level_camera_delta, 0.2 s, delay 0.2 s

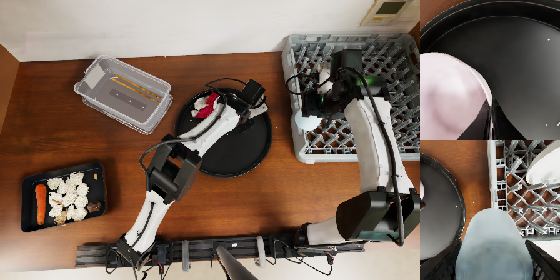R 307 672 360, 3 95 32, 100 -1 -6, 63. L 106 830 405, 14 93 34, 53 22 -82, 4. Camera 897, 0 93 36, 100 0 0

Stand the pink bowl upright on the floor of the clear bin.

R500500500500500500458 L401396488507478495496
